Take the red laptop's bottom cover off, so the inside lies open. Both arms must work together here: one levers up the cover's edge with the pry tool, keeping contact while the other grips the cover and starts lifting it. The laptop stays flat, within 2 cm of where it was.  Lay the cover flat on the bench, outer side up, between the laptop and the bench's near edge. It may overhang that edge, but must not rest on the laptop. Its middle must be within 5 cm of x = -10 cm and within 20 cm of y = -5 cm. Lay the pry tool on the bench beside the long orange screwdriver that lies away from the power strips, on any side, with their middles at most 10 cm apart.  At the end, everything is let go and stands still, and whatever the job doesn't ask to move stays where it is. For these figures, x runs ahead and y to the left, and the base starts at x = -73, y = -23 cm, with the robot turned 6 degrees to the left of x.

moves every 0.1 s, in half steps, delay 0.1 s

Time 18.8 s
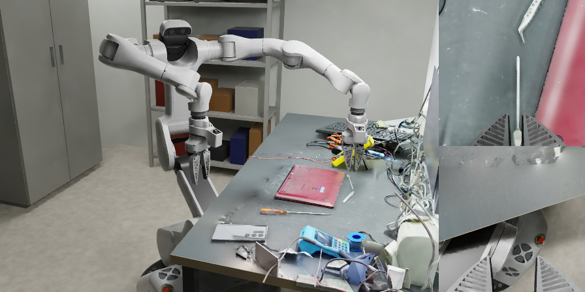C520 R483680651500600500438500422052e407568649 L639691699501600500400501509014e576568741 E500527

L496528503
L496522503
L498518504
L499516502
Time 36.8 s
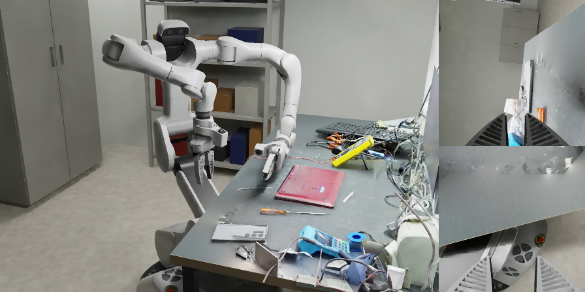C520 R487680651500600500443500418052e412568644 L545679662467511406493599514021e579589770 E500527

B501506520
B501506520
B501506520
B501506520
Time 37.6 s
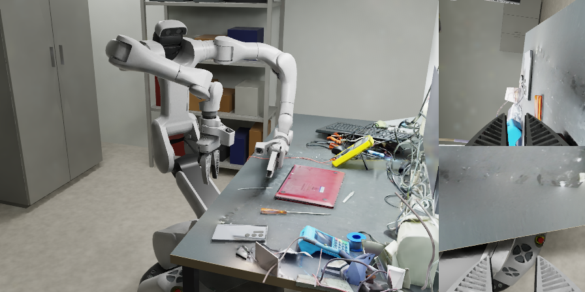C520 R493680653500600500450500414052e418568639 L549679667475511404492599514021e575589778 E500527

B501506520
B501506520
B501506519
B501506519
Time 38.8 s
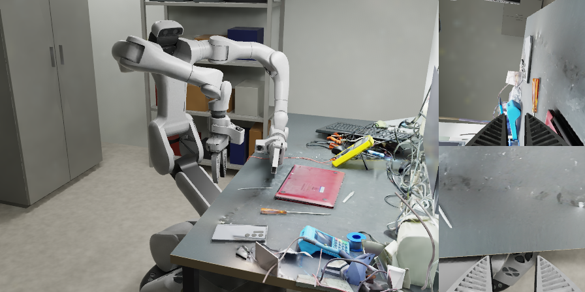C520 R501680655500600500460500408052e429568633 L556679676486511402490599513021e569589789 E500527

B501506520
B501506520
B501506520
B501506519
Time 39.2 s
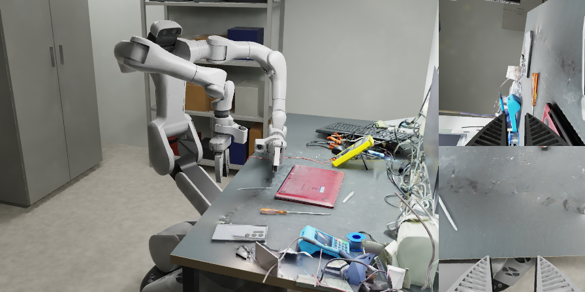C520 R504680656500600500463500407052e432568632 L557679679490511401490599512021e566589792 E500527

B501506519
B502506519
B502506520
B502506520
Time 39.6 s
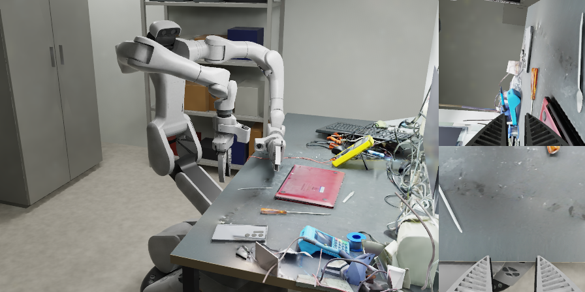C520 R506680657500600500467500406052e436568630 L559679682493511401489599512021e563589796 E500527

B501506520
B501506520
B501506520
B501506520
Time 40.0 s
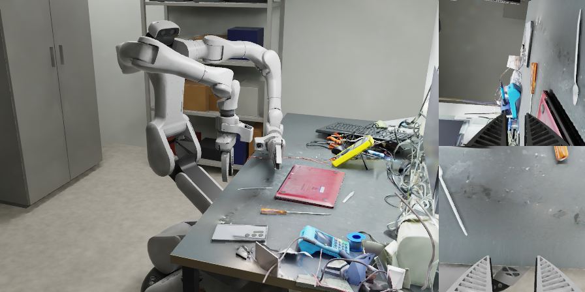C520 R509680659500600500471500404052e439568629 L561679686497511401489599512021e561589799 E500527

B501506520
B502506520
B502506520
B502506520
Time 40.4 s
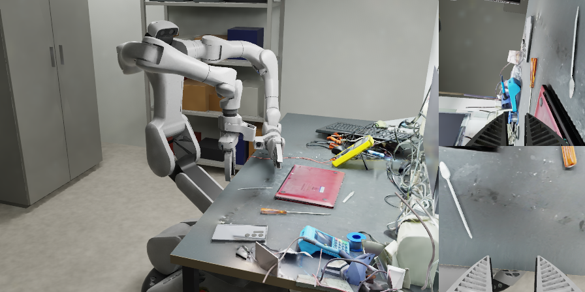C520 R511680660500600500474500403052e443568627 L562679689501511401488599511021e558589802 E500527

B501506520
B501506520
B501506520
B502506520
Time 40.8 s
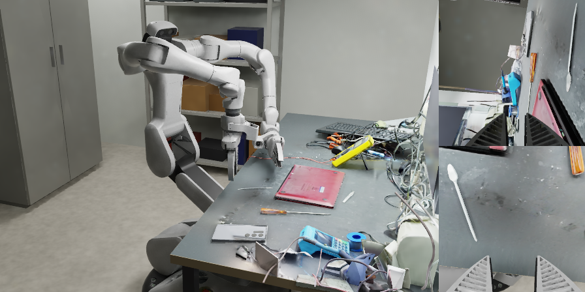C520 R514680661500600500478500402052e447568626 L563679692505511401488599511021e555589806 E500527

B502506519
B502506519
B501506519
B501506520
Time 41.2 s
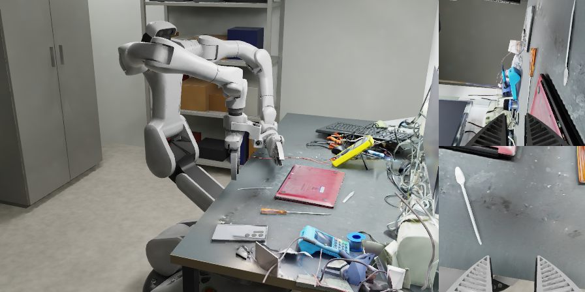C520 R516680663500600500482500402052e451568625 L565679696509511401487599510021e552589809 E500527

B501506520
B502506520
B502506520
B502506520
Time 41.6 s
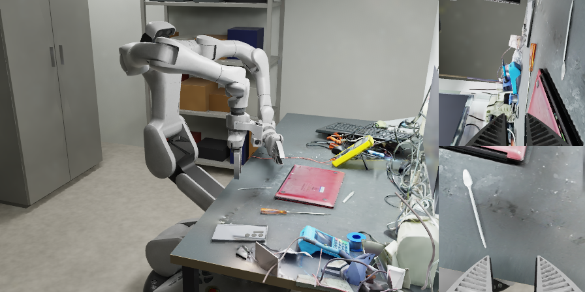C520 R519680665500600500486500401052e455568624 L566679699512511401487599510021e548589811 E500527

B502505520
B502505520
B501505520
B501506519
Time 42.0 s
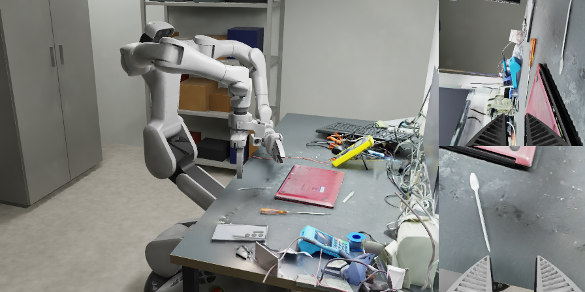C520 R521680666500600500490500401052e459568624 L567679703516511402487599509021e545589814 E500527

B501506520
B502506520
B502506520
B502506520
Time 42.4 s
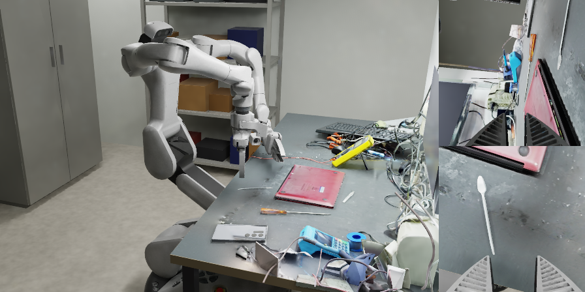C520 R523680668500600500493500400052e462568623 L567679706520511403486599509021e541589817 E500527

B502506520
B502506520
B502505520
B502505519
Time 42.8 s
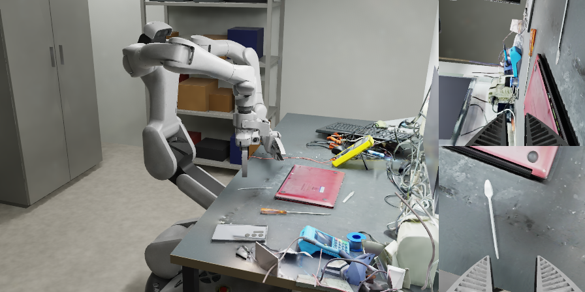C520 R525680670500600500497500400052e466568623 L568679710524511404486599508021e538589819 E500527

B502505519
B502506519
B502506520
B502506520
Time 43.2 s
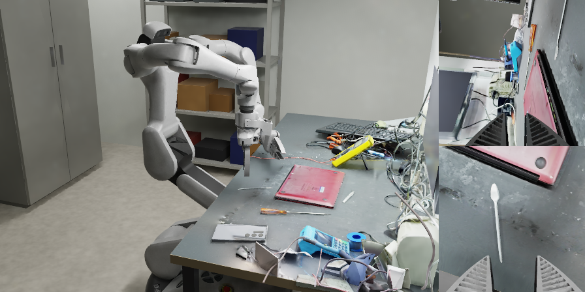C520 R528680672500600500501500400052e470568622 L569679713527511404486599508021e534589822 E500527

B501506520
B501505520
B501505520
B502505520
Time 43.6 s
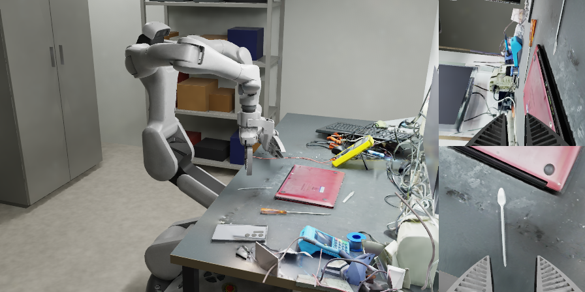C520 R530680674500600500505500400052e474568622 L569679717531511406485599507021e531589824 E500527

B502504514
B502503508
hold
hold
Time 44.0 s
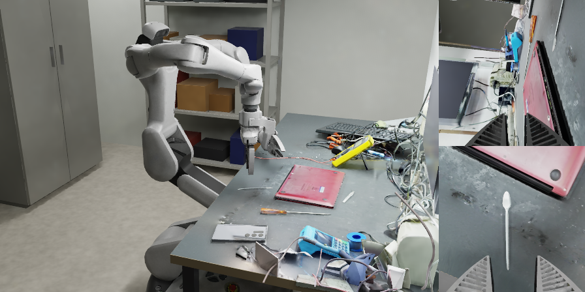C520 R531680676500600500508500400052e477568622 L569679720534511406485599507021e528589825 E500527

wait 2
R510512505501500502488
R520526508501500502488
R529544515501498502477e536504534
R530550519501498502483e538504539
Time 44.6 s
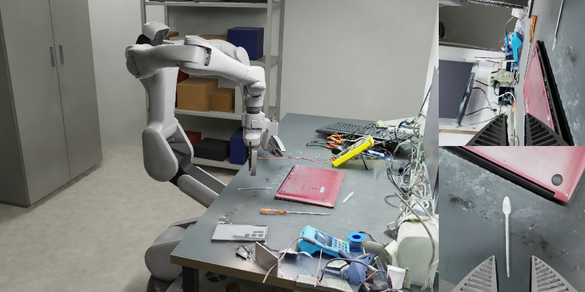C520 R534683676500600500507500400034e480570625 L569679720534511407485599507021e528589825 E500527

R530538512497498499493
R521536509500498500493
R513538506501500502492
R507532506501500502495e515510518
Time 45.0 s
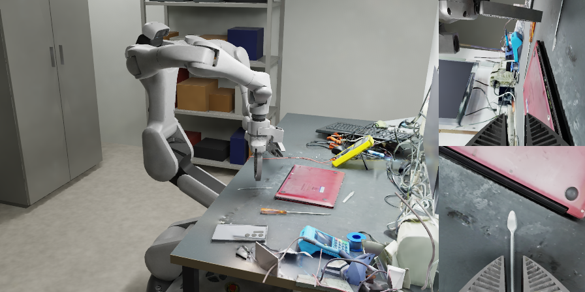C520 R539691679500600500508500400016e485572630 L569679720534511407485599507021e528589825 E500527

R505526507e512504515
R510516503
R506514500
R500516500
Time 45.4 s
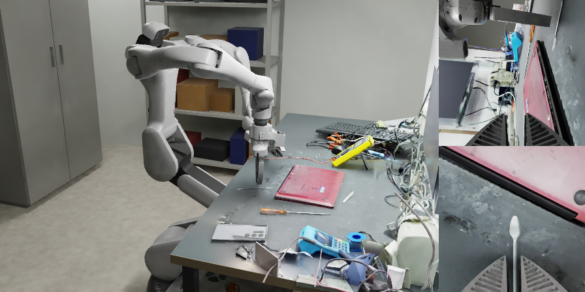C520 R541695680499600500508501400013e487573632 L569679720534511407485599507021e528589825 E500527

R498518501
R498518501
R497518499
R499514498
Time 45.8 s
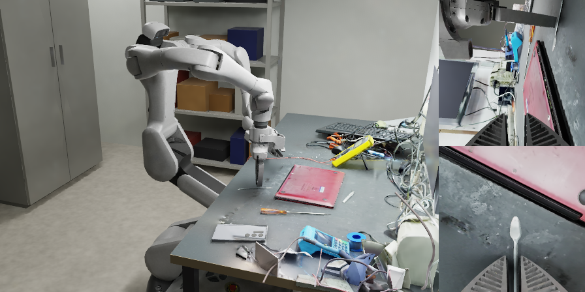C520 R541698680499600500508500400013e488575633 L569679720534511407485599507021e528589825 E500527

R499508498
R500506500
R500504500
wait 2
R499504498
R501506497
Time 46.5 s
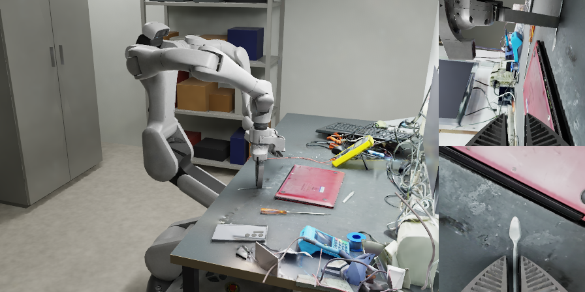C520 R541699680499600500508500400013e488576633 L569679720534511407485599507021e528589825 E500527

R501506497
R500506500
R498504501
R500504500
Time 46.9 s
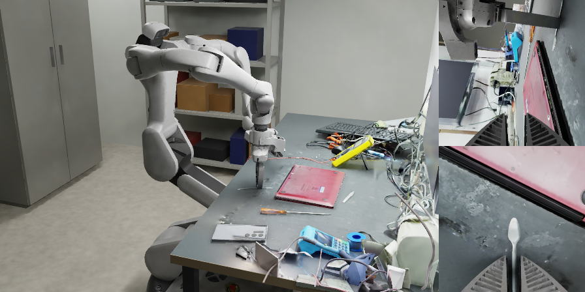C520 R541700679499600500508501400013e488576633 L569679720534511407485599507021e528589825 E500527

hold
R500504500
hold
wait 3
R500502500500498500486
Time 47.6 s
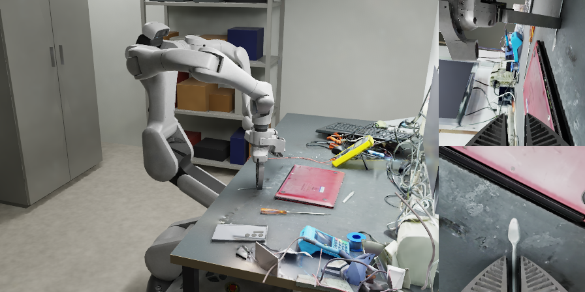C520 R541700679499600500508501400013e488577633 L569679720534511407485599507021e528589825 E500527

R500502500500498500486
R497500499500500500495
R497500499500500500495
R497502499498500501495
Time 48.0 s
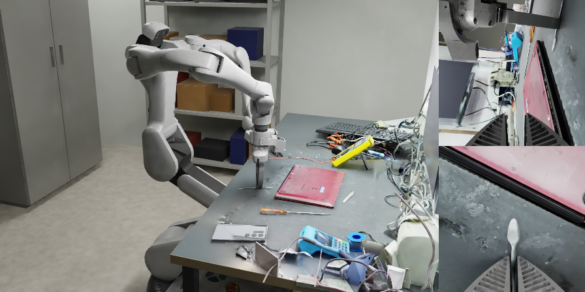C520 R541701679499600501509501400005e488577633 L569679720534511407485599507021e528589825 E500527

hold
hold
hold
hold
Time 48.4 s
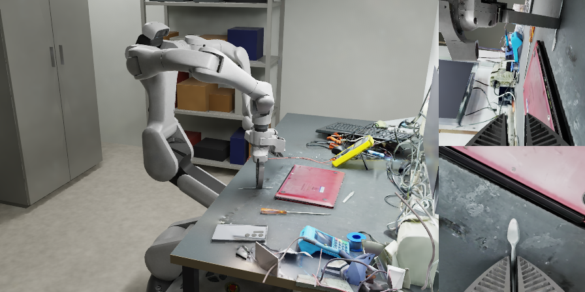C520 R541701679499600500509500400005e488577634 L569679720534511407485599507021e528589825 E500527

R504484500
R511466500
R519470499
R522484502
R517494505
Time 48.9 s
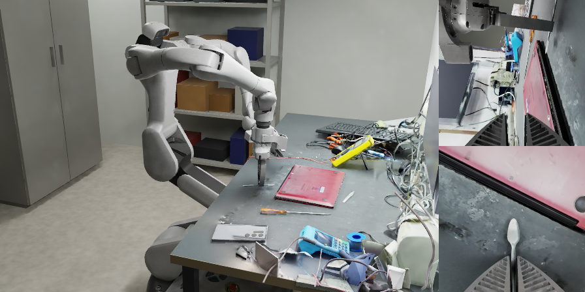C520 R543697679499600499508499400005e489575635 L569679720534511407485599507021e528589825 E500527

R512498508
R509500507
R511498507
R509498507
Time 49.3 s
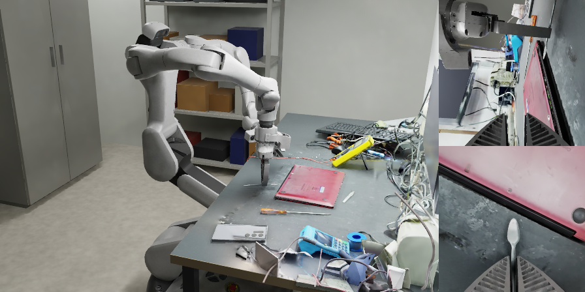C520 R546697679499600499508499400005e490576637 L569679720534511407485599507021e528589825 E500527

R505498507
R500498504
R498498505
R500498504
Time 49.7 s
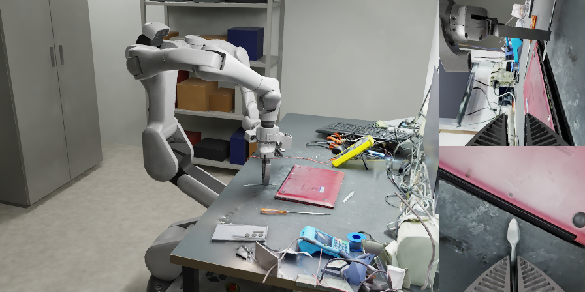C520 R547697679499600499508499400005e491576638 L569679720534511407485599507021e528589825 E500527

R500498504
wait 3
R502500499502500499495
R506502498
R507502495
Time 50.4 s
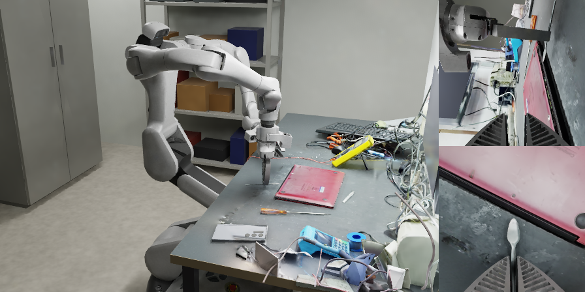C520 R547697680499600500509500400005e491576638 L569679720534511407485599507021e528589825 E500527

R508500497
R508500497
R509502497
R508502497
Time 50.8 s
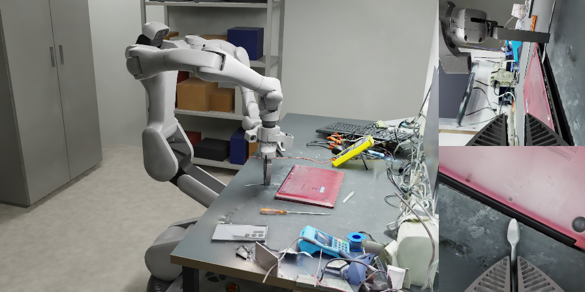C520 R549697679499600500508501400005e491577638 L569679720534511407485599507021e528589825 E500527

R508502497
R504500499
hold
hold
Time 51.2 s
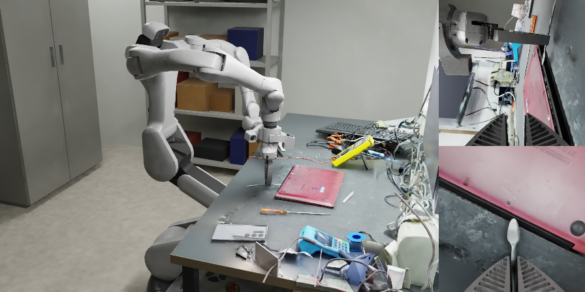C520 R550697679499600500508500400005e492578639 L569679720534511407485599507021e528589825 E500527

hold
R504500499499498498495
R505502496
R508500497
R509500497
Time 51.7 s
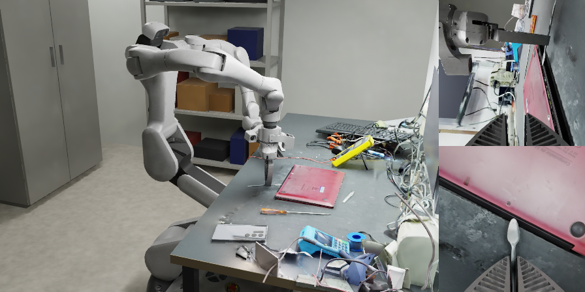C520 R550697679500600500509500400005e492578639 L569679720534511407485599507021e528589825 E500527

R508500497
R508502497
R509500497
R500500500
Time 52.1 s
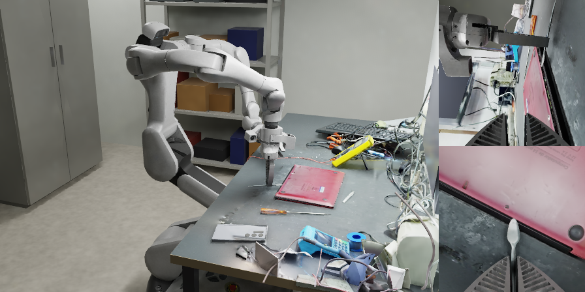C520 R551697678500600500509500400005e492578639 L569679720534511407485599507021e528589825 E500527

R500500500
R503498497
R507498495
hold
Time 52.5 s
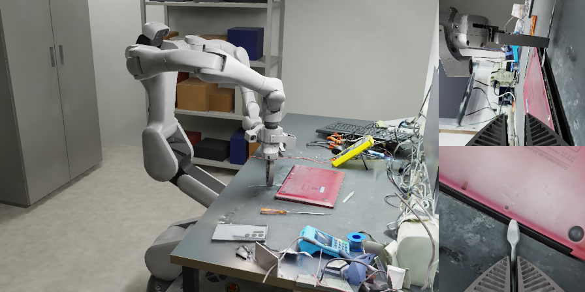C520 R551697678500600500509500400005e492578639 L569679720534511407485599507021e528589825 E500527

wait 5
R502500499
R504500499
R506500498
R508502497
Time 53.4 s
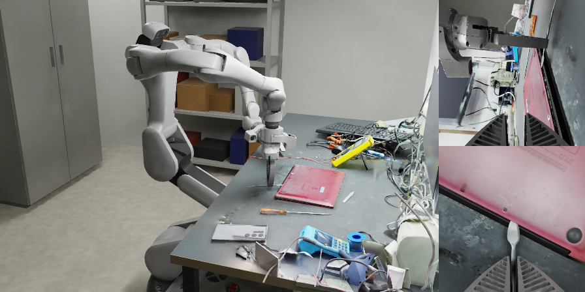C520 R552697678500600500509500400005e492578640 L569679720534511407485599507021e528589825 E500527

R508502497
R506502498
R506502498
R506502498
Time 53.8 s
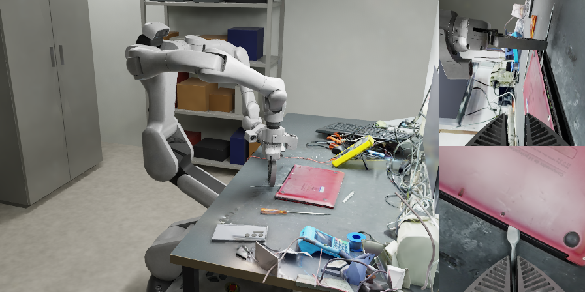C520 R553697677500600500509500400005e493579641 L569679720534511407485599507021e528589825 E500527

R506502498
R506500498
R502500499
R502502499
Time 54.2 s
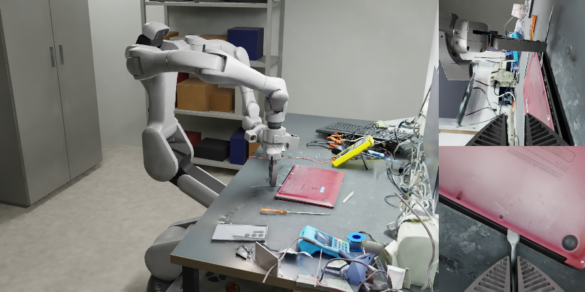C520 R554697677500600500509500400005e493579641 L569679720534511407485599507021e528589825 E500527

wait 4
R501502502499502498495
R501502502500502496495
hold
R500498496500500496495
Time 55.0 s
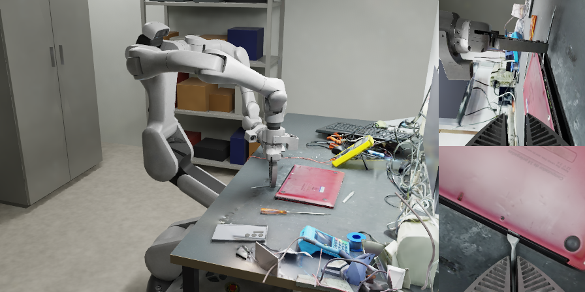C520 R554698677501600500509500400005e492579640 L569679720534511407485599507021e528589826 E500527

R501498497500500494495 Le490510512
R502498499500502494495 Le488510513
R501500497500500496514 L489512506
R501500497501500497514 L494504500
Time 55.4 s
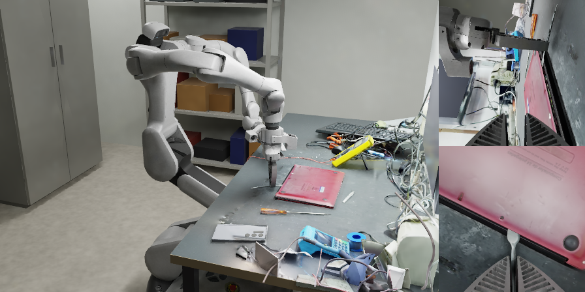C520 R554698677504600501509500400005e491578638 L570679720534511407485599507021e527589827 E500527

R500500500499500498512 L501496497
L501496497
hold
hold
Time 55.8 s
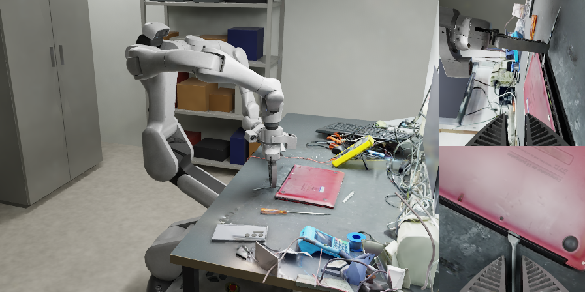C520 R554697677505600500509500400017e491578638 L569679720534511407485599506021e526589827 E500527

hold
R499506498
R499510498
R497510499
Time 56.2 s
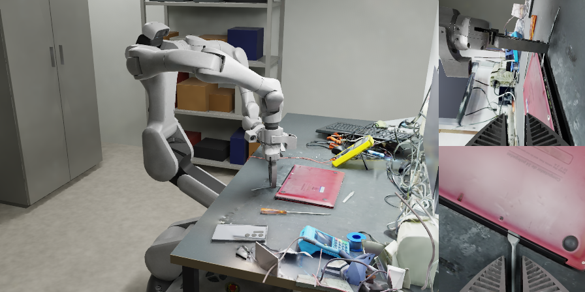C520 R555698677505600500509500400017e491578637 L569679720534511407485599507021e526590827 E500527

R496512501
R496510501
R496508501
R497504503500500500482
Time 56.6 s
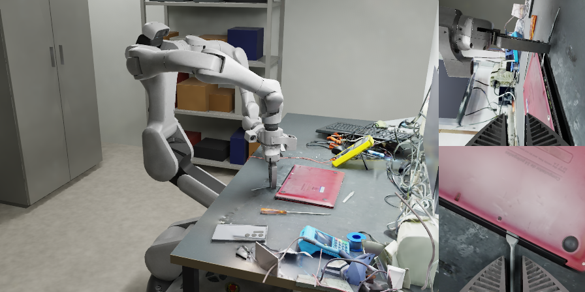C520 R554699677505600500509500400017e491579637 L569679720534511407485599507021e526589827 E500527

R497504503500500500482
R496504501500500500495
R498504501501500502495
R498504501501500502495
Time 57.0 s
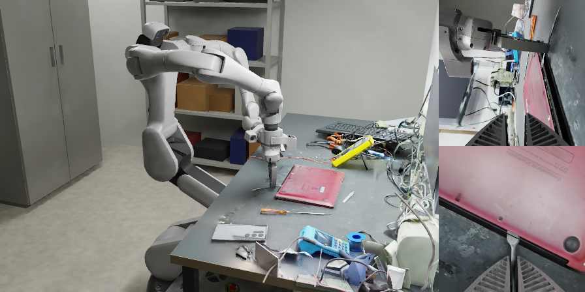C520 R555699677505600500508500400005e491579637 L569679720534511407485599507021e526590827 E500527

R497498499 L504506492
R497494499 L509512484497502499500
R498490501 L518522474e509530479
R498486501 L517528470e506534481
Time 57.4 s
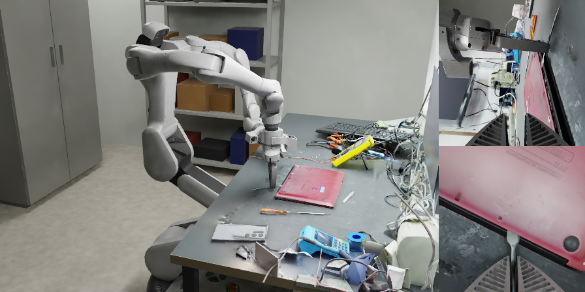C520 R554699677505600500508500400005e491579637 L571679717533509406487599505021e528591825 E500527

R498490501 L500534487
R500484500 L501526487
R500480500 L513516483
R503478501 L512516481
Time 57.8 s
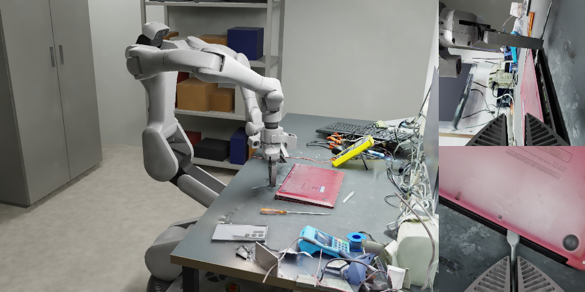C520 R554697677505600500508500400005e491577637 L572684713533510406486599506021e529596822 E500527

R503482501 L510512486e496522495
R503486501 L508506493e491518505
R503486501 L497518503
R503484503 L500516500
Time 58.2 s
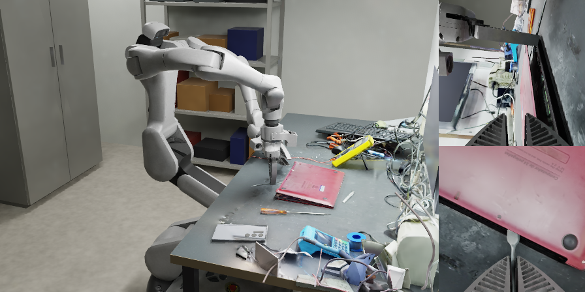C520 R554694676505600500508500400005e491576637 L574685710533510406486599505021e529599820 E500527

R503482503 L505508492
R503480503 L507506491
R503482503 L508506493499500498500e494518500
R503488503e496502495 L507504495e493516505
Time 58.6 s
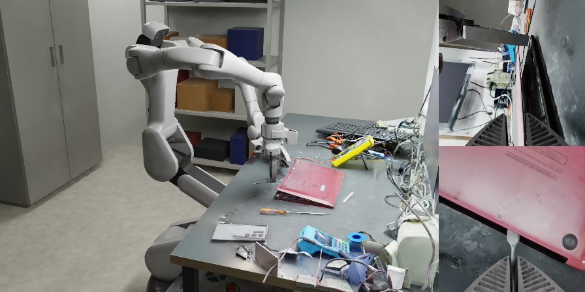C520 R555692676504600500508500400005e490575637 L575686708532509406487599505021e529600819 E500527

R501492504e496504495 L496516506
L498510505
hold
hold
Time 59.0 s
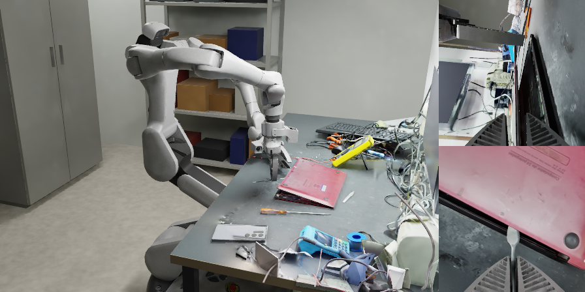C520 R555690676505600500508500400005e490575637 L575687708532510406487599505021e528602820 E500527

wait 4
L507500485
L515502471
L518506463
L516508462
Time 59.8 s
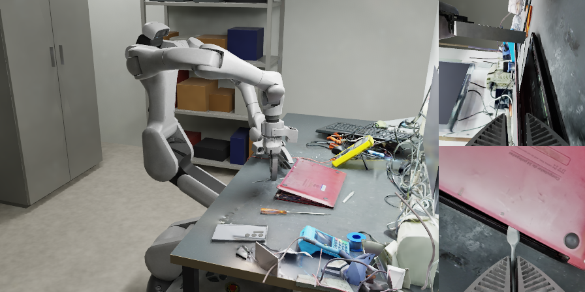C520 R555690677505600500508500400005e490575637 L577687705532509406487599505021e529603817 E500527

L514506463e501518485
L515506465e500520487
L500514483
L495510493
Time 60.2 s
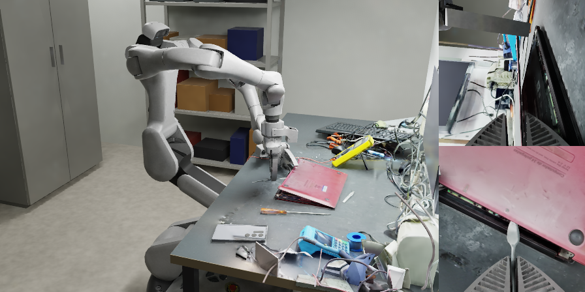C520 R555690677505600500508500400005e490575637 L580687698533509406487599505021e530605814 E500527

L500504500501500502479
L501504502501500502479
L501502502500498500494
hold
